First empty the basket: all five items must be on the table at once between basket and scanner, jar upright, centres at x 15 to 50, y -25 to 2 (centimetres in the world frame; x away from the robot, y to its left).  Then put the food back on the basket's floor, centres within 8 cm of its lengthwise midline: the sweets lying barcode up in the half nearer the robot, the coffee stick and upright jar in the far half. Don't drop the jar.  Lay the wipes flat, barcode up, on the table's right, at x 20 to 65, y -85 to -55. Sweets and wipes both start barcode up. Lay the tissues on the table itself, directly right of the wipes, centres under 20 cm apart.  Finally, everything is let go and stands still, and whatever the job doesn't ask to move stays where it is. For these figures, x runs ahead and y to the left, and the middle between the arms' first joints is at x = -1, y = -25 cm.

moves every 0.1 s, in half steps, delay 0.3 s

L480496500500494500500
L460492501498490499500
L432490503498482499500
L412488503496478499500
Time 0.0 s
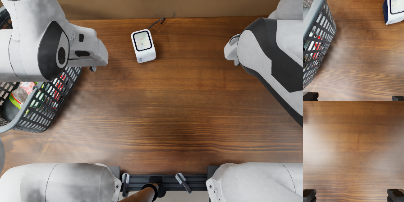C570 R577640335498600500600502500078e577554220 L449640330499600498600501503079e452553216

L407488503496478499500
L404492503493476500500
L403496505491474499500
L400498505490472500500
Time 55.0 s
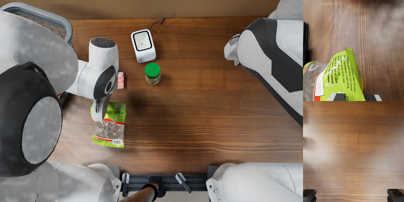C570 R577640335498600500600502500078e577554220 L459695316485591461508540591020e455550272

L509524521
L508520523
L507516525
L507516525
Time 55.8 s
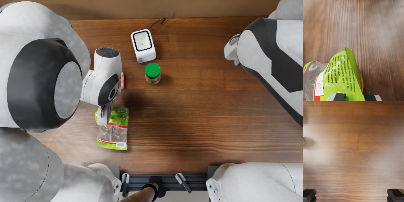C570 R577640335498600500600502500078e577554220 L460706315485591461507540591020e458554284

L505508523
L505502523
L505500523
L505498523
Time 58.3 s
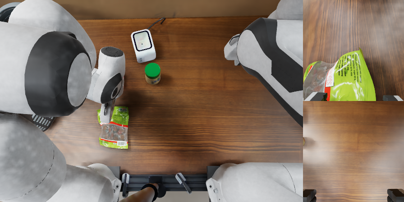C570 R577640335498600500600502500078e577554220 L460709318483590461507540591059e459557288

L507456517
L499416529501504496500
L490384535501506491500
L470360532503512485500
L450348526504514481500
L434346520505516476500
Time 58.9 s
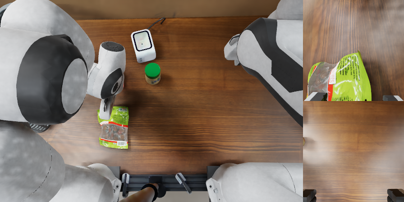C570 R577640335498600500600502500078e577554220 L460705320481590460506541591059e459555286

L428350518503516475500
L427354517504518473500
L427360519504520473500
L425366523504524473500
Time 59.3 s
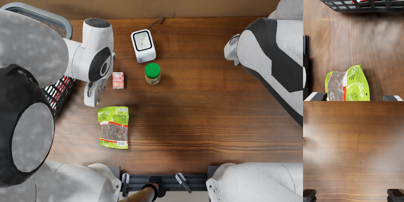C570 R577640335498600500600502500078e577554220 L453682327483591462515541590059e453548266

L420370526503526472500
L412380531504530471519
L404388535503534468519
L404416538504528473510
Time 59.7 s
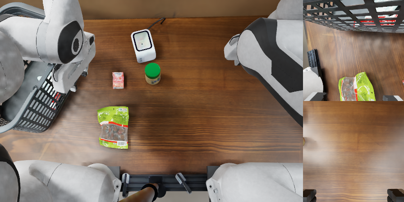C570 R577640335498600500600502500078e577554220 L441661330490593464527537589059e448546249

L407442537502522480500
L414464537500516486500
L439484530497512490500
L438514535496512492500
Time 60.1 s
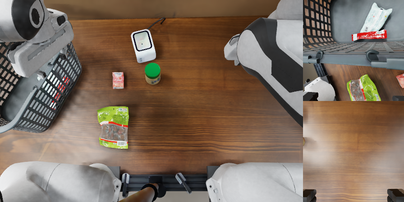C570 R577640335498600500600502500078e577554220 L427644335498594467543531585078e445547244

L436538538496512495500
L425554543497510493500
L438550539499508494500
L441562539501512491500
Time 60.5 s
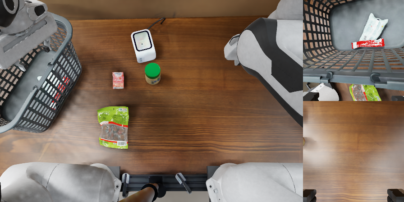C570 R577640335498600500600502500078e577554220 L417640338501595468548528583077e444547247

L447574541504516488500
L447588543504518483500
L459576537503514485500
L462582537503514485500
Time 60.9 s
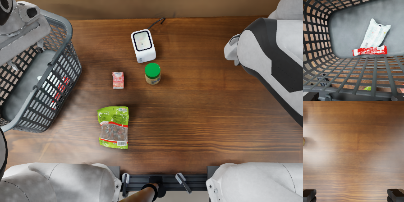C570 R577640335498600500600502500078e577554220 L408646341501594465551529581077e444547256

L463588538505514486500
L462598539506514485500
L467584533505510486500
L468590531505510486500
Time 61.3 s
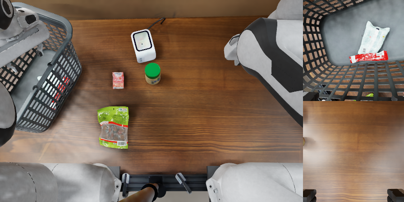C570 R577640335498600500600502500078e577554220 L403654343504593465557527578077e443548265

L467594533506510487500
L466604534508512486500
L470588528505510489500
L470592528505510489500
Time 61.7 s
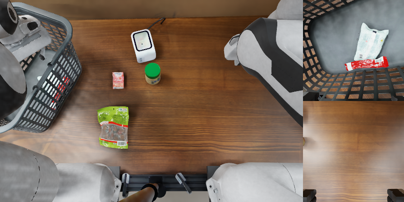C570 R577640335498600500600502500078e577554220 L398666346507593464563524574077e442552276

L475592529505510489500
L476590530507508490500
L480586528507508490500
L483572524507506490500
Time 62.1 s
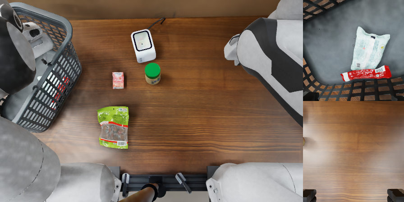C570 R577640335498600500600502500078e577554220 L395676348509593464566521572077e441555285

L487562522507506493500
L488554521507504493500
L490548520507504493500
L492546519507504493500
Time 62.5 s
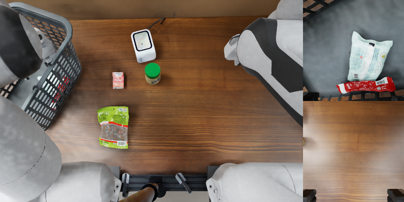C570 R577640335498600500600502500078e577554220 L393685350510593464569520569077e439560293

L492544519507504493500
L490544517507502493500
L491544516509502494500
L491542516509502494500
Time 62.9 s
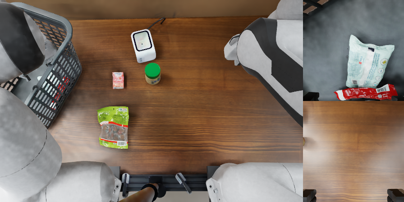C570 R577640335498600500600502500078e577554220 L391690351511592463571519568077e438563297

L494536515509502494500
L495530514509502494500
L495526514509502494500
L496524512509500494500
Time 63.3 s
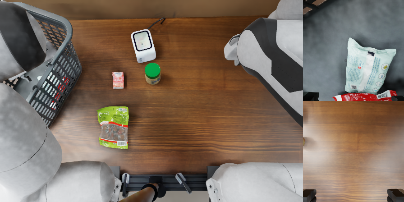C570 R577640335498600500600502500078e577554220 L391693351511592463571518568077e438564299

L496524512508500496500
L499524512508500496500
L499522509505500496500
L498516506
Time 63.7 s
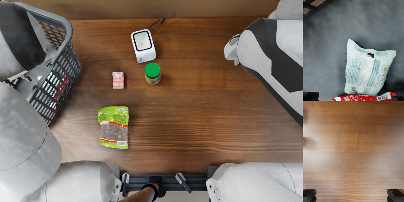C570 R577640335498600500600502500078e577554220 L390693352512592464572517567077e437565299

L498508503
hold
hold
L502496501
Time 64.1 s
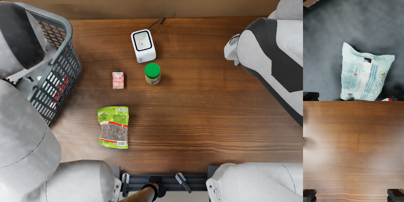C570 R577640335498600500600502500078e577554220 L390696352513593466572515568077e436566300

L503496500
L501496498
L502496497
L502496497
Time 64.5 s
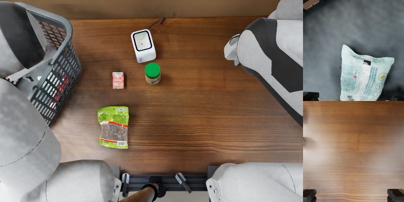C570 R577640335498600500600502500078e577554220 L390697353513593466572514568077e436567301

L502496497
L502496497
L502496497
L510516500498502506500
L517536500496502512500
L522554501494502515500
L522568501493502520500
L513572499493500517500
L504568498495500514500
L495548497496500509500
L486530492497500508500
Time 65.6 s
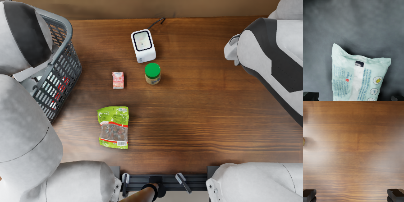C570 R577640335498600500600502500078e577554220 L393702354510593466572517567077e438569304

L480514490497500508500
L477508488498500506500
L473508486
L475508487
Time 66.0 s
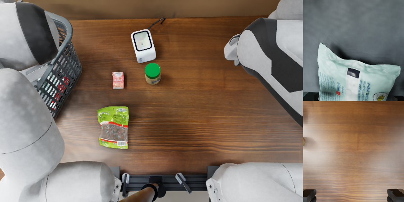C570 R577640335498600500600502500078e577554220 L394709353507593464572520566077e438572307

L481510489506502499500
L484512491513502492500
L489516492519502484500
L494518491523502477500
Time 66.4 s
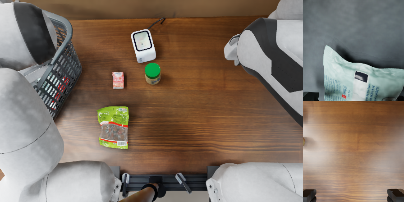C570 R577640335498600500600502500078e577554220 L392709352508593464571520568077e437572307

L497514490523502477500
L499510492521502481500
L502508494514502488500
L505506496509502494500
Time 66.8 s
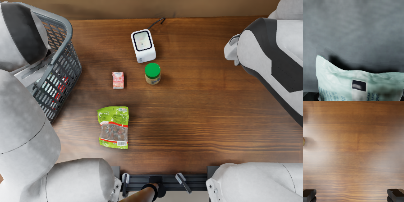C570 R577640335498600500600502500078e577554220 L390711352515595472572509569077e433573306

L507504497
L508502499
L508502496503500500495
L506502495503500500495
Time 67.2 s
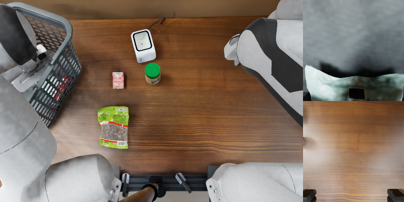C570 R577640335498600500600502500078e577554220 L389712351521595478573499569077e428573305

L503502495503500500493
L503500495500500500493
L503498495500500500495
L502498497500500500493
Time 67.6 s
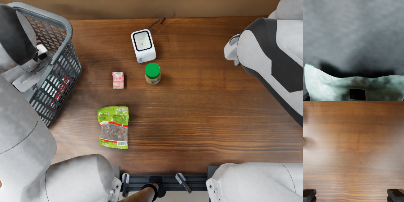C570 R577640335498600500600502500078e577554220 L390713351521595479573499569070e428573305

L501498498500500500495
L500498500500500500495
L499498502500500500506
hold
